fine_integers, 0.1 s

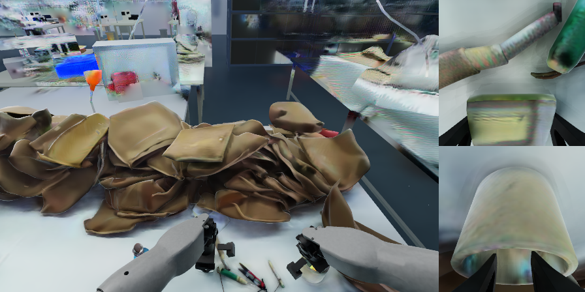R 545 -286 74, 20 -37 -91, 88 47 0, 32. L 574 105 12, 0 0 -100, -100 5 0, 69. Base. Camera 153 59 840, 82 -1 -58, -1 -100 0
54487,-28600,7439,14195,23524,-3117,3216,57390,10511,1192,21660,-22724,-11,6902,0,0,0

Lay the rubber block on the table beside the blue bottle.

53337,-27929,8397,14130,23784,-3362,3218,57400,10490,1193,21662,-22721,-10,5659,0,0,-1
